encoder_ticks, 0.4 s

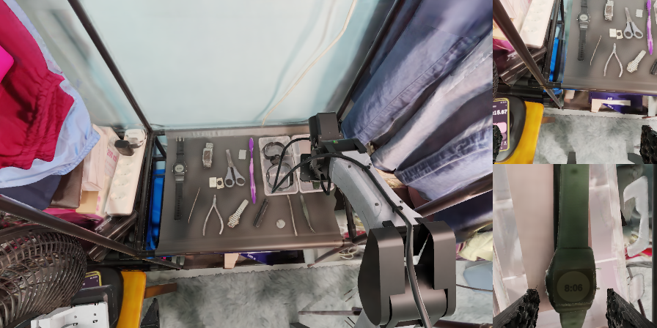R joints 0 115 82 -42 9 8, 432 -218 36, 25 -15 -96, -19 -98 11, 47. L joints -10 40 76 -83 -7 -8, 149 185 300, 69 0 -73, 0 -100 0, 94. Camera 152 8 754, 41 -5 -91, -11 -99 0
2044,3356,2984,1569,2145,2139,47,1933,2504,2918,1104,1974,1960,94

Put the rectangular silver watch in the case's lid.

2131,3308,3064,1506,2158,2213,47,1933,2504,2918,1104,1974,1960,94
